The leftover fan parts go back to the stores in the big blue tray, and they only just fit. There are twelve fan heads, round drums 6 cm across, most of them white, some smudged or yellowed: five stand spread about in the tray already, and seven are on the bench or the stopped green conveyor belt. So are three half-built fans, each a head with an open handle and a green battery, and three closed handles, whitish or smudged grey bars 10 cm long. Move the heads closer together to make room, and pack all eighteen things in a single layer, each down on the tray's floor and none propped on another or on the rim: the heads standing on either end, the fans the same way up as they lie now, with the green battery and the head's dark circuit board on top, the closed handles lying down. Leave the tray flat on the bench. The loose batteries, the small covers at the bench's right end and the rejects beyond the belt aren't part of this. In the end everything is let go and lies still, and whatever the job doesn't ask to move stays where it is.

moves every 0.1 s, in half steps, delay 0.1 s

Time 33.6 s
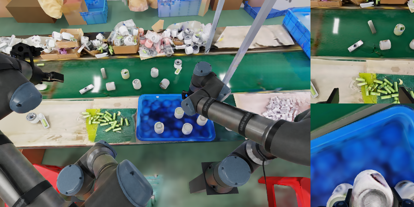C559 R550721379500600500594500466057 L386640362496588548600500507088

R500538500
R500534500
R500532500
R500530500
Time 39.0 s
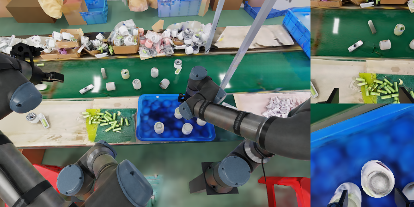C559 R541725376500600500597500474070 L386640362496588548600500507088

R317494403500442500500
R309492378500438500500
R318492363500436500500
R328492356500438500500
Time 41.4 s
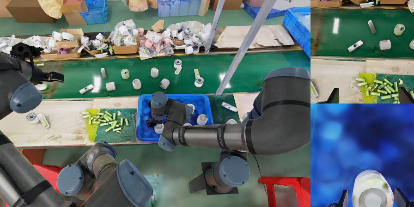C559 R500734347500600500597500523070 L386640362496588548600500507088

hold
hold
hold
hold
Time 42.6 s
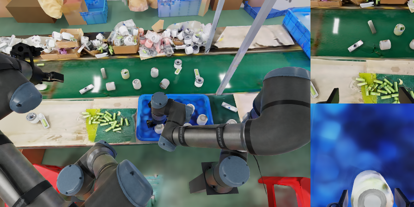C559 R500734347500600500597500523070 L386640362496588548600500507088

R500500500500500500468
hold
R500488500500500500477
R500476500500500500481
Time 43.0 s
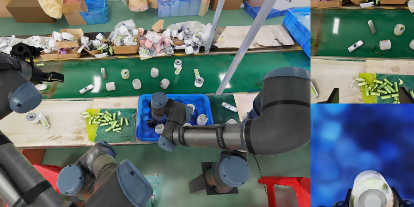C559 R500734347500600500597500523057 L386640362496588548600500507088

R500464500500500500481
R500456500500500500481
R500452500
R500456500
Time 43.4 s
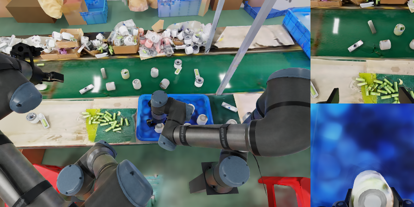C559 R500730347500600500597500523057 L386640362496588548600500507088

R500456500
R500454500
R500452500
R500452500
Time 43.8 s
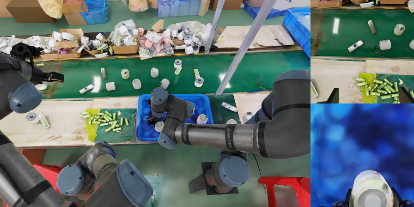C559 R500725347500600500597500523057 L386640362496588548600500507088

R500450500
R500454500
R500466500
R500478500
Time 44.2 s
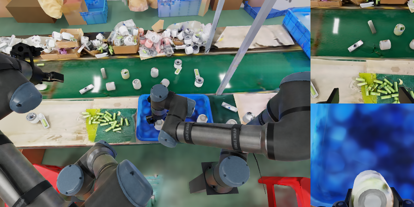C559 R500719347500600500597500523057 L386640362496588548600500507088

R500488500
R500494500
hold
hold
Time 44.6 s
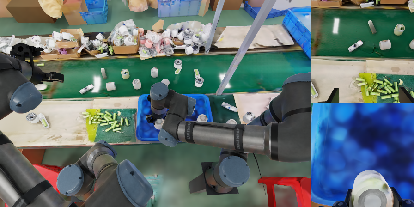C559 R500717347500600500597500523057 L386640362496588548600500507088

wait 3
R530498506500510500490
R607490518500536500490
R711486523500572500490
R806490512500606500490
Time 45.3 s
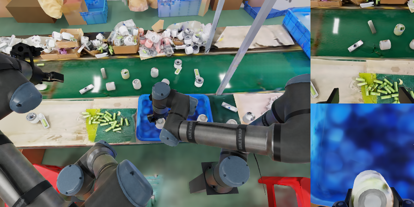C559 R507717348500600500599500515057 L386640362496588548600500507088

R766496504500592500490
R792512479500606500490
R710516474500576500490
R711526459500580500490
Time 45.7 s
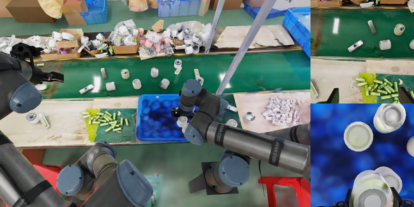C559 R541716349500600500596500473057 L386640362496588548600500507088

R675528456500568500490
R628524464500552500490
R584518475500534500490
R545510485500518500490
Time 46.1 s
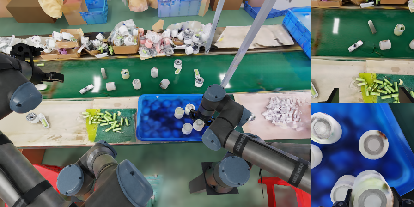C559 R560719344500600501586501449057 L386640362496588548600500507088

R523506491500510500490
R510504495
R506502498
hold
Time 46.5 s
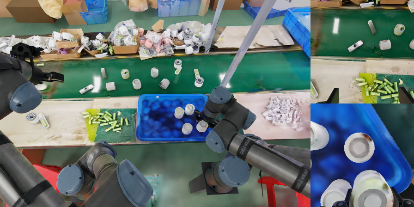C559 R563719343500600501584501446057 L386640362496588548600500507088

hold
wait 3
R498512500
R498522500
R500532500
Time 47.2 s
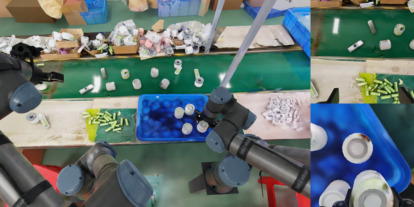C559 R563720343500600501584500446057 L386640362496588548600500507088

R500536500
R500538500
R500536500
R500530500
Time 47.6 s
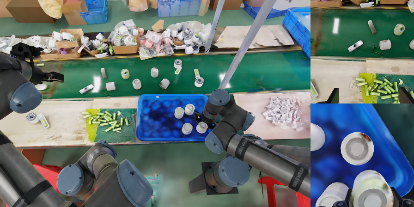C559 R563724343500600501584500446057 L386640362496588548600500507088

R500528500
R500524500
R500524500
R500522500
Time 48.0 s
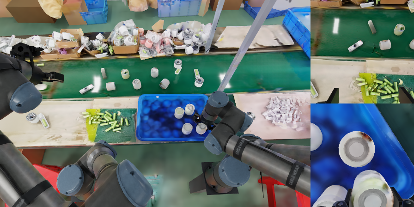C559 R563728343500600501584500446057 L386640362496588548600500507088

R500520500
R500518500
R500516500
R500516500
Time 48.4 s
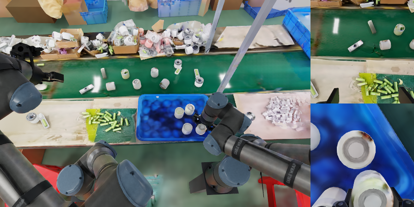C559 R563730343500600501584500446057 L386640362496588548600500507088

R500514500
R500512500
R500512500
R500510500
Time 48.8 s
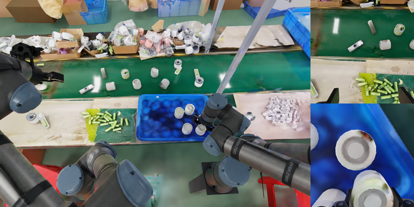C559 R563732343500600501584500446057 L386640362496588548600500507088

R500510500
R500508500
R500508500
R500508500
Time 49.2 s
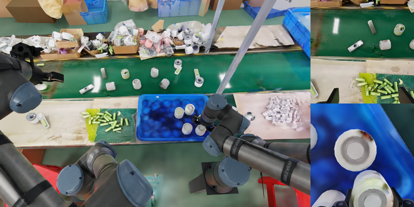C559 R563733343500600501584500446057 L386640362496588548600500507088

R500508500
R500508500
R500508500
R500508500
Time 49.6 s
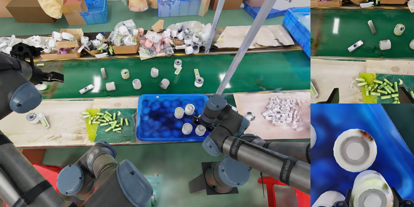C559 R563734343500600501584500446057 L386640362496588548600500507088

R500508500
R500506500
R500504502
hold
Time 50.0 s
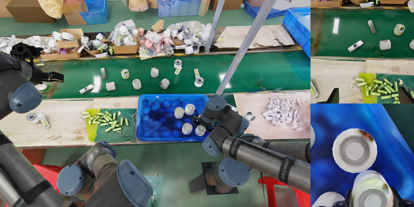C559 R563734343500600501584500446057 L386640362496588548600500507088

hold
hold
R500500500500500500514
R500500500498500500514
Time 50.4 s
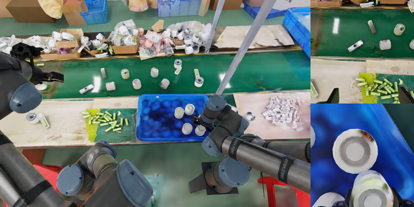C559 R563735344500600501584501446057 L386640362496588548600500507088

R500488500498500500514
R500476500498500500514
R498462500500500500513
R498454500
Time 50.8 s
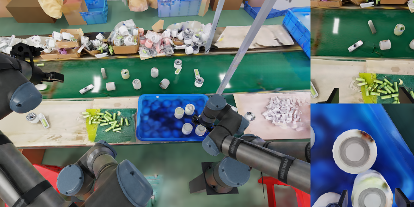C559 R563733344500600500584500446071 L386640362496588548600500507088

R498450500
R498450500
R498462500
R498474500
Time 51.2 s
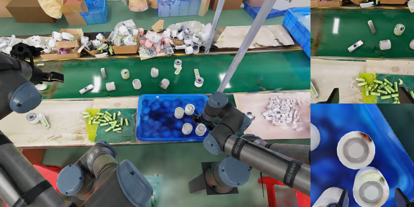C559 R563728344500600500584500446071 L386640362496588548600500507088

R498484500
R498490500
R500496500
hold
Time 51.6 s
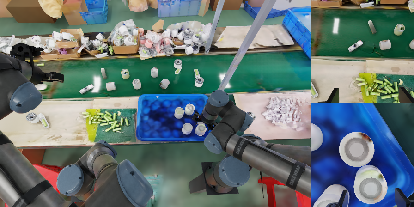C559 R563725343500600500584500446071 L386640362496588548600500507088

hold
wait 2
R502500506500506500500
R511496525500522500500
R527492552500546500500
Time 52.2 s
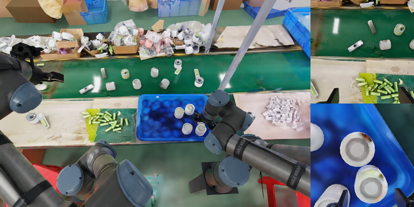C559 R563726344500600500583500445071 L386640362496588548600500507088

R547486587500576500500
R575486621500604500500
R609490649500630500500
R646500667500646500500
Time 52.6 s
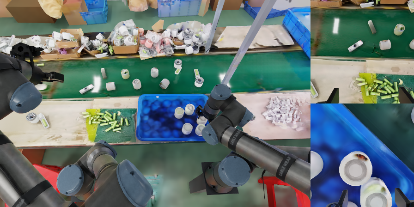C559 R569724355500600500561500421071 L386640362496588548600500507088

R682514673500658500500
R652516633500622500500
R675528625500622500500
R688536609500618500500
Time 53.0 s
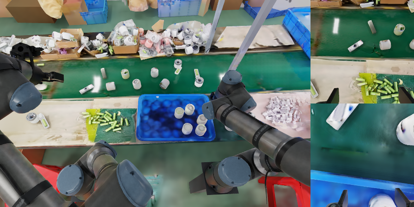C559 R588725374500600500507500400071 L386640362496588548600500507088

R701544596500616500500
R694546580500606500500
R659540556500584500500
R608528535500556500500
